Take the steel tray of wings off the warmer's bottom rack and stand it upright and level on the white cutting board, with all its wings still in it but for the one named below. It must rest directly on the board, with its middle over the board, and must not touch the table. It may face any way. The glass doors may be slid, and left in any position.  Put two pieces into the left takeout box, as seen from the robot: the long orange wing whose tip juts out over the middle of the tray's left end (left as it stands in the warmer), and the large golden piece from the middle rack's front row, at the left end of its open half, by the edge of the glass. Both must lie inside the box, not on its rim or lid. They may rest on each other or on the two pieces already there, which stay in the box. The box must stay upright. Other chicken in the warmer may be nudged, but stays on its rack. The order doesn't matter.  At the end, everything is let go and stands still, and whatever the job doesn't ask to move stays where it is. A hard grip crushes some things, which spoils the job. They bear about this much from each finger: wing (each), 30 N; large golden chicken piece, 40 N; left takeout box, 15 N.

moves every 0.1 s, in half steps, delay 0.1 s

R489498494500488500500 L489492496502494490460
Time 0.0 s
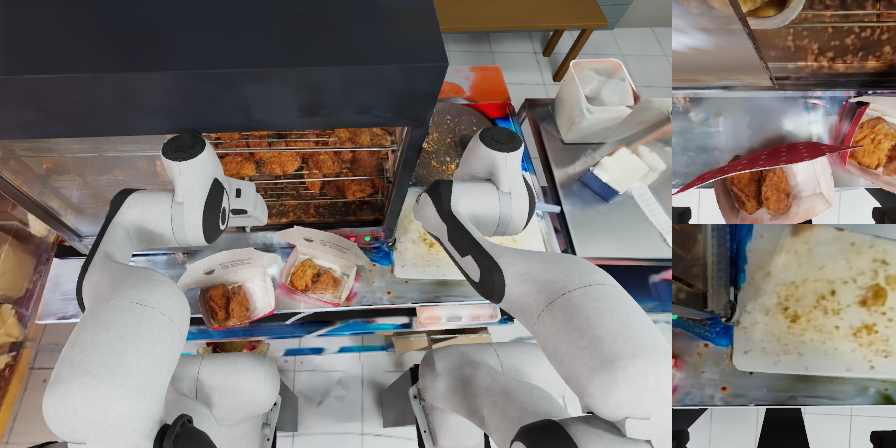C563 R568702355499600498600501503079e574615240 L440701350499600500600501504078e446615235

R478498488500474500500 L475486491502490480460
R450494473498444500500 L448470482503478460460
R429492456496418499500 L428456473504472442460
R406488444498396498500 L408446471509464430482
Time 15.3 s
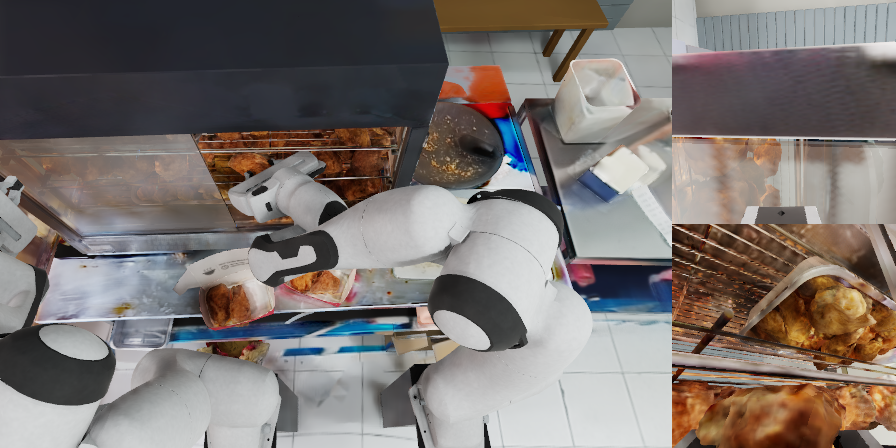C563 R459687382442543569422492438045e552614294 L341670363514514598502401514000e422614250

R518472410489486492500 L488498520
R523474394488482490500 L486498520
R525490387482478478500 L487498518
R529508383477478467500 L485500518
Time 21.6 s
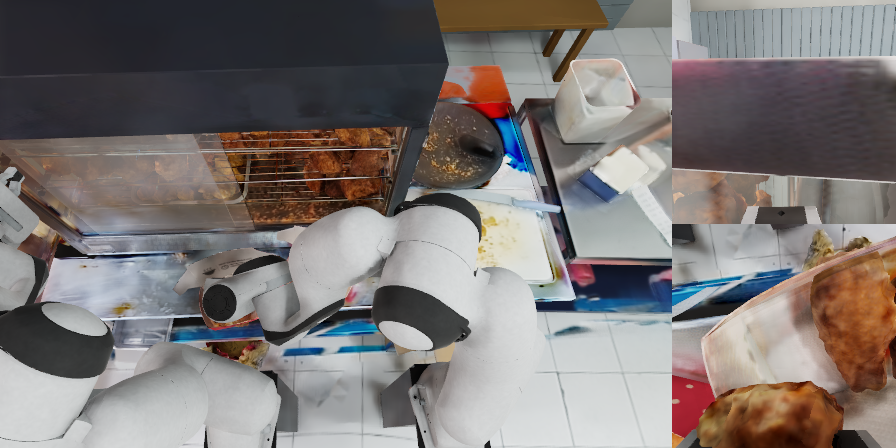C563 R451751331504592539400501509044e532623298 L340670368515511598499401511000e419613255

R490518498 L495502526495496507500
R492516499 L495502526495496507500
R494518497 L495502526495496507500
R494518497 L495502526495496507500
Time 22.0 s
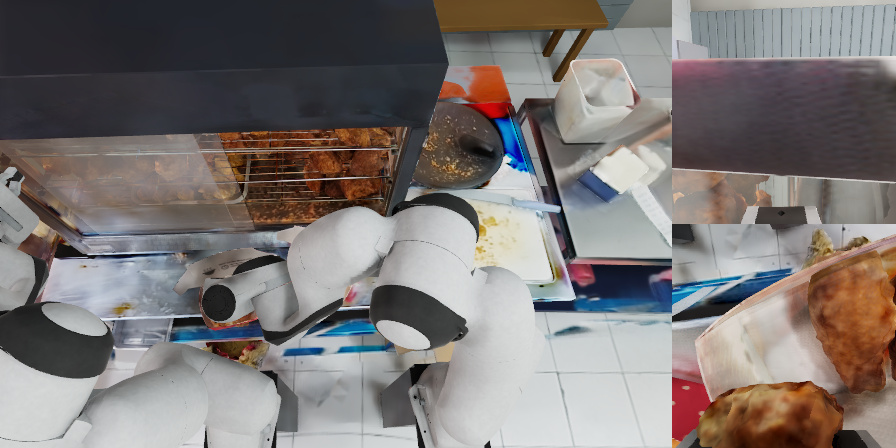C563 R451751331505592539400501509044e532624299 L340670368515511598499401511000e419613255

R494514497 L495502526495496507500
R496508499 L495502526495496507500
L495502526495496507500
L495502526495496507500
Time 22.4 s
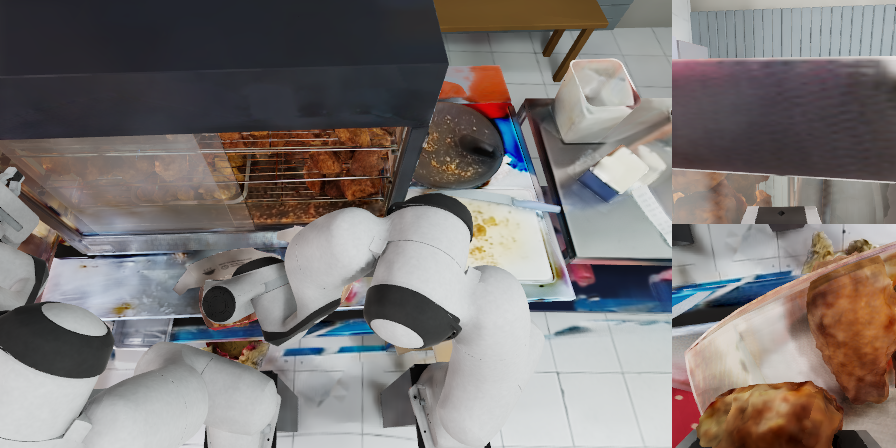C563 R450754331504592538400501509044e530625299 L340670368515511598499401511000e419613255

R500496500 L495502526495496507500
R500496498 L495502526495496507500
R502496498 L495502526495496507500
R502496498 L495502526495496507500
R502496498 L495502526495496507500
R502496498 L495502526495496507500
R502496498 L495502526495496507500
R502496498 L495502526495496507500
R502496498 L495502526495496507500
R502496498 L495502526495496507500
R502498498 L495502526495496507500
L495502526495496507500
L495502526495496507500
L495502526495496507500
R504500499500500500534 L511502526495496507500
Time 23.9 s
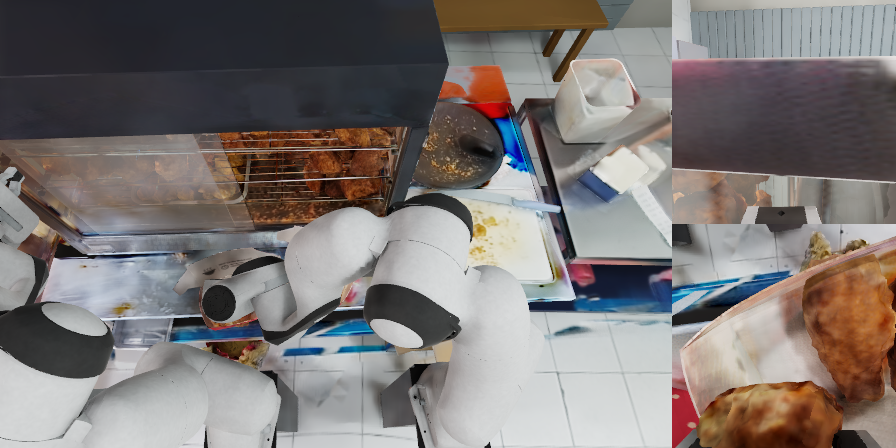C563 R450753331504593538400500509044e530625299 L340670368515511598499401511000e419613255

R504500499500500500534 L528502527495496507500
R504500499500500500522 L553502530495496507500
L580502531495498507500
R501488496 L620502532497500506500
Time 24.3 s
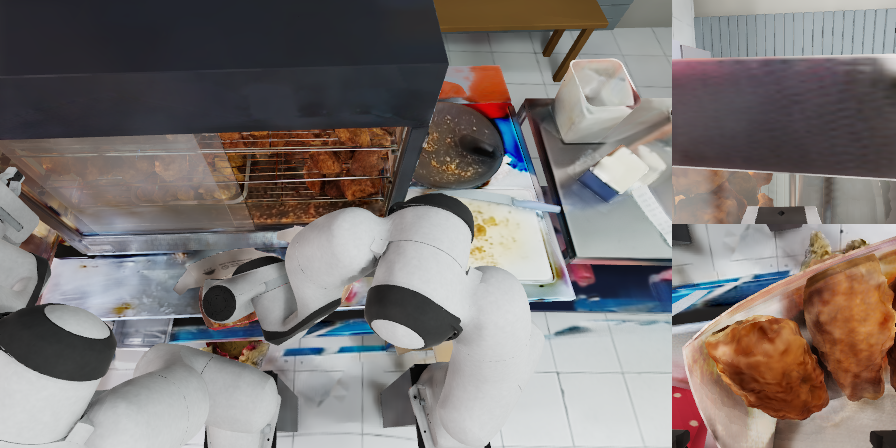C563 R450753331504592538400500509078e531625299 L340670368513513598499401513000e421613254

R499472494 L652502534499504506500
R501454494498498500500 L681502535499506506500
R503442492498494500500 L703502537499510506500
R513440498498480498500 L717502537499512508500
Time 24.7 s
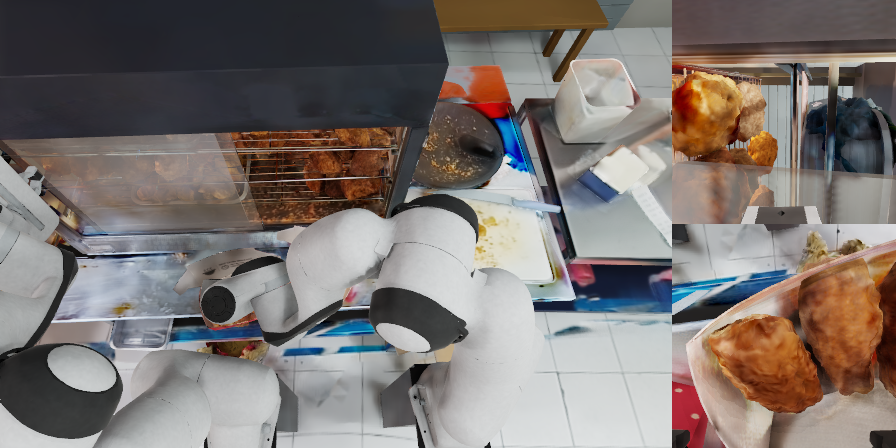C563 R449750330502592539400499508078e532623297 L352670368508513599498401514000e424615244

R519444506498468498500 L723502537499514508500
R528452513498456498500 L725504537498514510500
R532460516498446500500 L725504537496514509500
R533466520498438500500 L723504537496516511500
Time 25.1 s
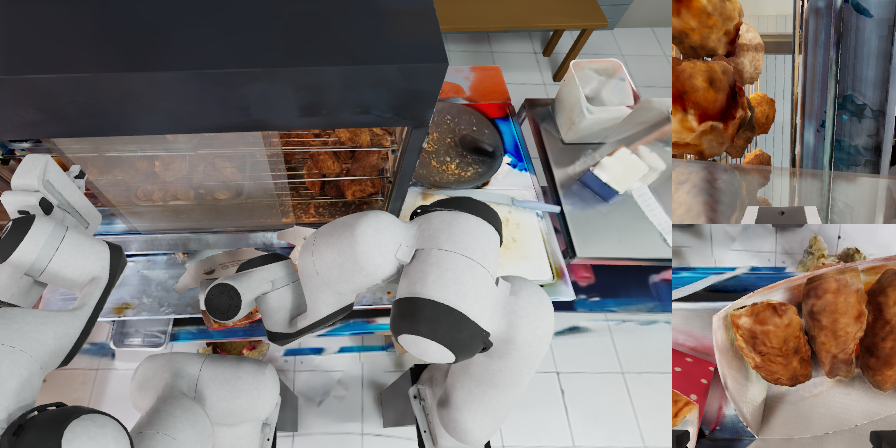C563 R450741330495592540400498492078e538619294 L374670369507512599496401512000e428619232

R535470523500430502500 L721504536494516511500
R534472525502426502500 L717504537494518511500
R534472525504424503500 L713504537494516511500
R534472526504424503500 L692504537496516511500
